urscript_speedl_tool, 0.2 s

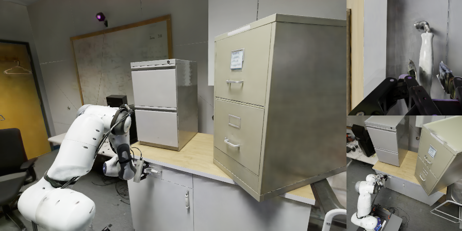R -183 673 1086, 66 44 61, -22 89 -41, 40. Camera 586, -1 24 97, 100 5 0

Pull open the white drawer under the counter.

speedl(in_tool([-0.004, 0.000, 0.003, -0.01, -0.01, 0.00]), a=5)
rq_move(254)
